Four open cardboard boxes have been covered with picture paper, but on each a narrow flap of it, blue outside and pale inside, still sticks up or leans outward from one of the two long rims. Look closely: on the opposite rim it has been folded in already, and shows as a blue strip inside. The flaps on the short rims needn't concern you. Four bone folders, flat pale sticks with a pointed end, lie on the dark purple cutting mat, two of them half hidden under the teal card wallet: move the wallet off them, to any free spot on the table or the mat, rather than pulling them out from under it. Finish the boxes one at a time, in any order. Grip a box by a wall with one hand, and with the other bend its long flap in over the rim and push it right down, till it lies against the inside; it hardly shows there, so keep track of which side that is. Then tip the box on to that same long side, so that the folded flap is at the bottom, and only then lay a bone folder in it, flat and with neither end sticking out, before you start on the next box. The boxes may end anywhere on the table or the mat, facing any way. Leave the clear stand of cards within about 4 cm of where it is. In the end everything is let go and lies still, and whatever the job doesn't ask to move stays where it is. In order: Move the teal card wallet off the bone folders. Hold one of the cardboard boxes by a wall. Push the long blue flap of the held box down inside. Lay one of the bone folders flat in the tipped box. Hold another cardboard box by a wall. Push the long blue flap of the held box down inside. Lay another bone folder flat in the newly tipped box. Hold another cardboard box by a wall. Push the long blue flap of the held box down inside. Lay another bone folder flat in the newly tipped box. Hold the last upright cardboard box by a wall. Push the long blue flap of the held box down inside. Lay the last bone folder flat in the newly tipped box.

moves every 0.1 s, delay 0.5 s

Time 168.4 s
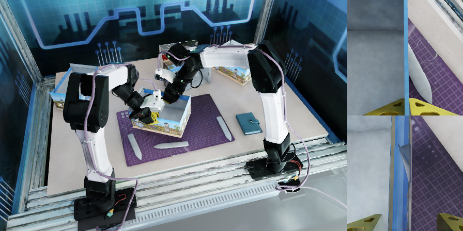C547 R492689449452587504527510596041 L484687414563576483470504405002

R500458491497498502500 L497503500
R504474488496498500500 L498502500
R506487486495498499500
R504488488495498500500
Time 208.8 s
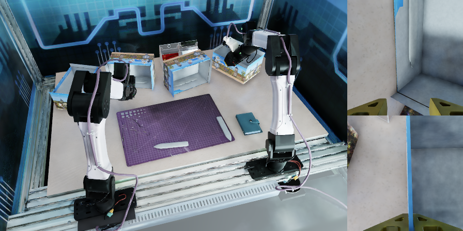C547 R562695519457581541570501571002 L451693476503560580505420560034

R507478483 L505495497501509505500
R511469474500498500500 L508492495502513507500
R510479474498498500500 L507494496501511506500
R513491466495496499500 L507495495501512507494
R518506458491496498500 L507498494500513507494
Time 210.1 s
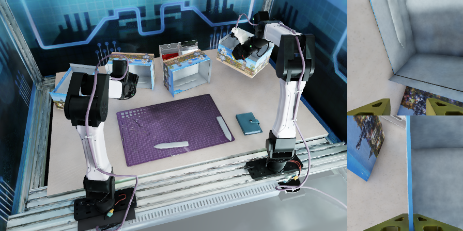C547 R566676507454577544566496575002 L455688474514557581527419553029

R513519443491488500500 L506492495501515508500
R511517454491490500500 L504493496501512506500
R508517452492488500500 L505491497501512507495
R505518449492485500500 L506488498502513507495
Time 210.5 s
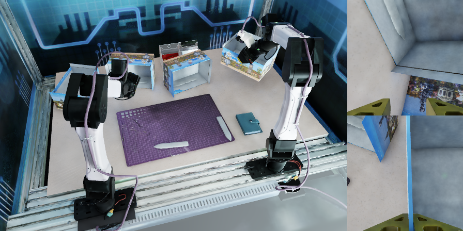C547 R570674496452577542561495579002 L457687472519559579538422549027

R505520439490483501500 L507485499503515508500
R504518450490487501500 L505484502504512506500
R500518449490485502500 L506482501504514507500
R496518445490482502500 L506483500504515508500
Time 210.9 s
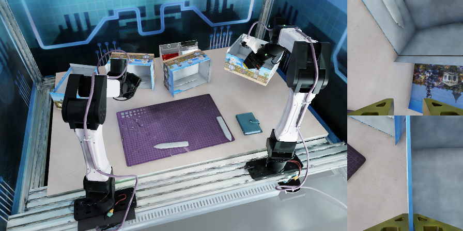C547 R573673485450578538554493584002 L459687470524560576549425544022

R496519444489482502500 L507483500503515508500
R492517440489479502500 L508481499504518509494
R487517438489476502500 L509480497504520510494
R488516447489481503500 L507483497503517508500
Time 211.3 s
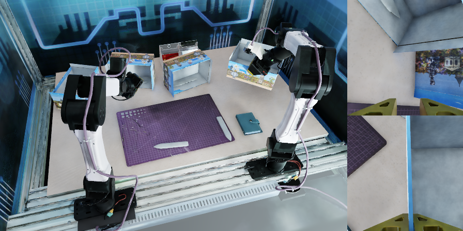C547 R575673474448579532543492590002 L461685468529562573559428537019

R482516446488479503500 L508483496503518509500
R477515445488477503500 L510483495503520510500
R468516442487473503500 L512482494503523511495
R464516440486471503500 L514482493504524512495
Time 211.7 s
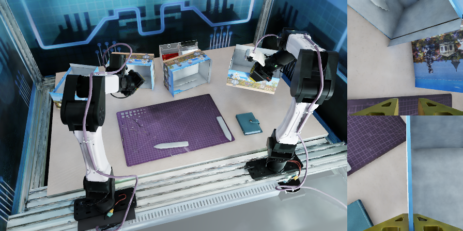C547 R574675464445580524526490596002 L464683467535563570570433526015

R474514452486480503500 L511488494502519509500
R474514455486481502500 L513494494501519509500
R471514456486481501500 L516496495500520509500
R473514458486483501500 L515497497500517507500
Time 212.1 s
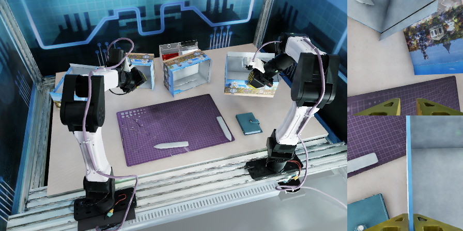C547 R570676454443581513506488599002 L466679465540565565579440511012

R472515458486483500500 L519502498500518507500
R471516461486483499500 L522511497498519508500
R472516463486484499500 L521514499497517508500
R470519467486484498500 L522514500497518508500
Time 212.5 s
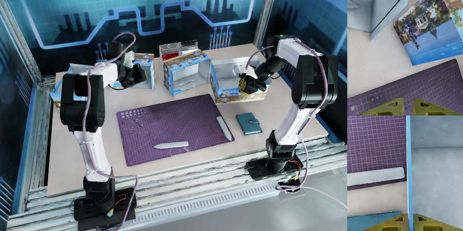C547 R560677446442582500483488598002 L468674464544567560586449495008

R469521472487485498500 L522514500497518508500
R467522474487485497500 L521513501497518508500
R466524477488486497500 L523514500497518508500
R466525481489487497500 L523515499497519509500
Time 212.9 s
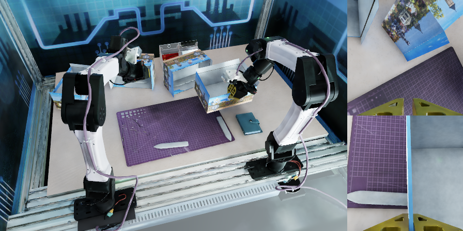C547 R549678438443581488464489592002 L472671463547569555588457479008

R468525485490489497500 L522516499497518509500
R480520489490493497500 L523517499497519510500
R493514492490498496500 L524518499497521512500
R501510493490501496500 L526519500497523513500
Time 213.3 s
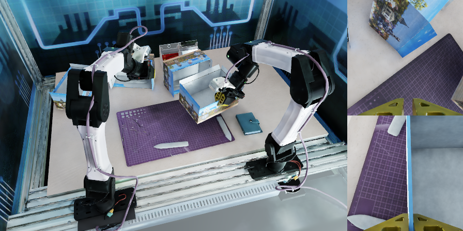C547 R538681431448581475446491584002 L477671464548572549587465465008

R503510491490501496500 L526520499497524515500
R503511490490501496500 L524522498497523516500
R504511490489501495500 L522524496497522517500
R504510490490501496500 L514524495496516513500
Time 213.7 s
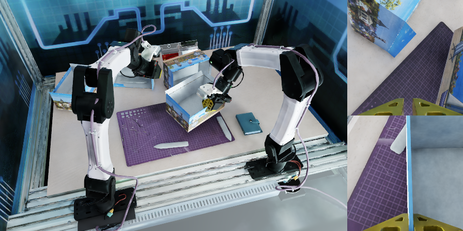C547 R528686429451581468435491576002 L484671464550576542582474449008

R504507490492501496500 L508526490494510510500
R504502491494500498500 L504526487493504507500
R504500492496500498500 L505525488494502505500
R503501494497500498500 L506525488494501504500
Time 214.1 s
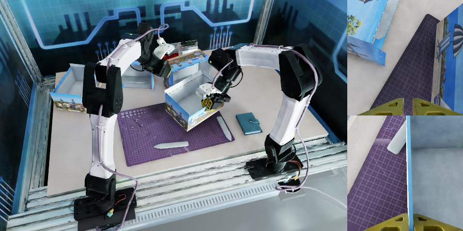C547 R527686429451581468436492576002 L493671466550580533570485430008

R503501496 L506522489495501503500
R502501498 L506514492498500502500
R501502499 L507509494
L507506494
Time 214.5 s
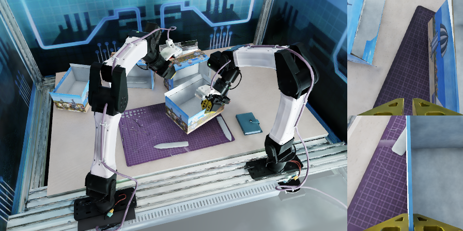C547 R528688428453580464436497577002 L497673464547583529563490423008

L506500498
L504498500
L502498502
L502499501
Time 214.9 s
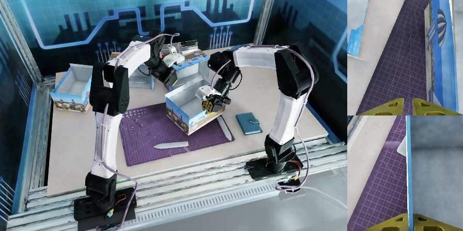C547 R528688427454580462436500577002 L498679460546586523562488423008

hold
hold
hold
hold
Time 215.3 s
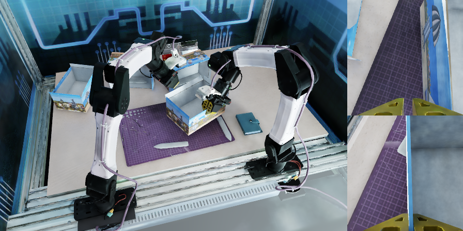C547 R528688427454580462436500577002 L499680459546586523561488422008

hold
hold
hold
hold
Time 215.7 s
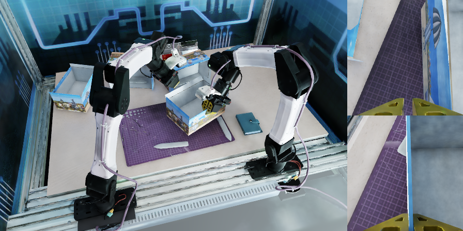C547 R528688427454580462436500577002 L500680459545586524562489422008

hold
hold
hold
L499500500499500499500
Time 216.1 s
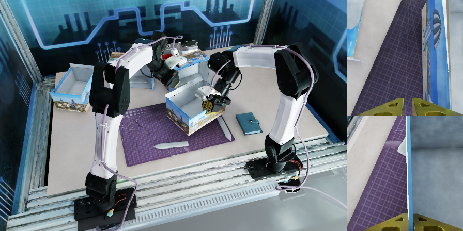C547 R528688427454580462436500577002 L500680459545586524563489423008

L499501500498500497500
L499501500498500498540
L500500500498500498540
L501501499498501498540
R498498503 L500501498498501498540
R498498503 L500501498497501498537
R498498503 L501501497498501498518
R499497502 L502501497498501498505
R499497501 L501502498
